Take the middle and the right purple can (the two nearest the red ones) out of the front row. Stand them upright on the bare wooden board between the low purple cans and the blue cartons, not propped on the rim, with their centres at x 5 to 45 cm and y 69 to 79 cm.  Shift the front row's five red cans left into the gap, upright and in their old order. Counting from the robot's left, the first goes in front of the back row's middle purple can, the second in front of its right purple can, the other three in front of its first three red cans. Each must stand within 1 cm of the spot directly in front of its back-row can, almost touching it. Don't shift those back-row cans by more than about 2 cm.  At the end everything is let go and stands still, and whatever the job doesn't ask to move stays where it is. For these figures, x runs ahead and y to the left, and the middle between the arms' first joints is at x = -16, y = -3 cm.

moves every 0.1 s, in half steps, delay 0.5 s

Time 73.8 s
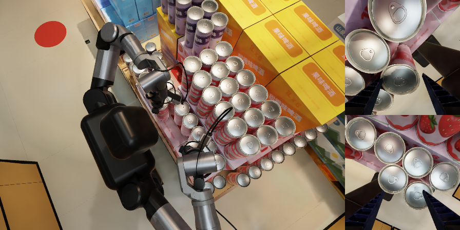C573 R525725272514596524586500449088e522658195 L482735337507600497474499404090e438666387

R496500509 L500488500e494482494
R497500508497500501500 L502488501
R496500507497498501500 L500490500
R496500507496498502500 L499490502
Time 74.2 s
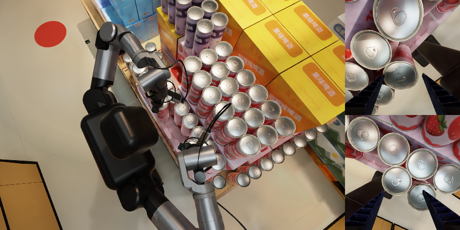C573 R524725274512597521587500450088e524656199 L482732337507600497474499404090e438664387

R497498505 L502490501
R498500503e492482509 L502492501
R498500503e490480508 L500494500
R498498506497500501500 L500494500
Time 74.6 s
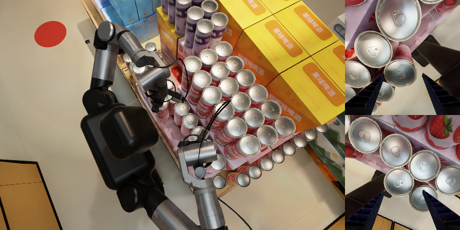C573 R523725276511597519587500450088e524654202 L482730337507600497474499404090e437662386

R498500506 L500492500
R498500506 L500492500
R497500505497500501500 L500492500
R497500505 L502492501
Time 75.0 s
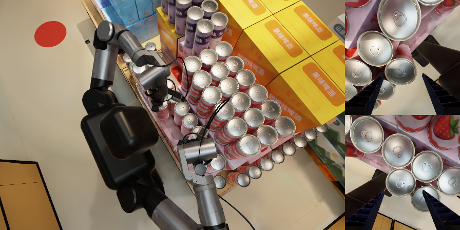C573 R523725277510598518587500451088e524652204 L482729337507600497474499404090e437662386

R497500505e492484509 L502492501
R498500506499500502500e490482508 L500492500
R500498504 L500492500
R500500504 L500494500
